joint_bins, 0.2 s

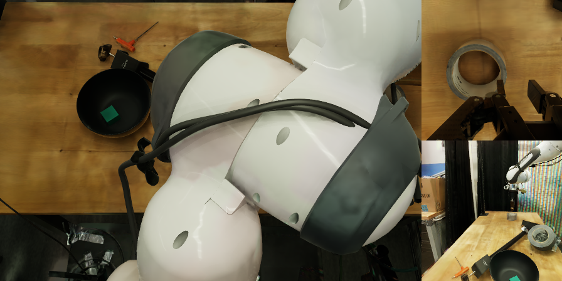R joints -10 15 -28 -114 10 126 -45, 483 -347 109, 1 0 -100, -3 100 0, 30. Camera 3 -22 817, 41 3 -91, 7 -100 0

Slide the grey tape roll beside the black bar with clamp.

127 139 129 129 136 137 123 94
